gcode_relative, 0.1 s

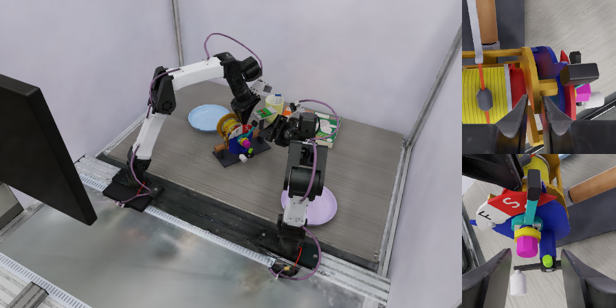R 297 -87 193, 42 88 -21, 65 -46 -60, 42. L 333 13 191, 18 -34 -92, -50 -84 21, 8. Camera -623 -412 1006, 65 33 -69, 45 -89 0

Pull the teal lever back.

T1 G91 G1 X3.6 Y1.6 Z-1.3 A0.5 B0.7 C-0.2 S40.4
T2 G91 G1 X0.0 Y0.0 Z0.0 A0.0 B0.0 C0.0 S0.0
